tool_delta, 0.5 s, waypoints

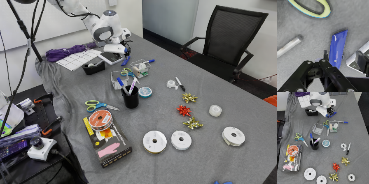R -138 557 987, 8 96 28, -95 -1 30, 54. Camera 618, -3 67 74, 100 5 0

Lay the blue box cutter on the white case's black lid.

R492494504501499498501
